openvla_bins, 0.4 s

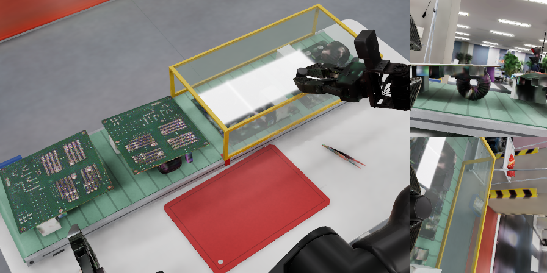R 228 -143 1398, -76 -16 64, 58 -62 53, 28. L -260 196 1186, -42 -68 61, 15 61 78, 33. Camera 1128, 0 -65 -76

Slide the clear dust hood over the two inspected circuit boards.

134 125 130 127 128 128 108 129 129 129 128 128 128 86
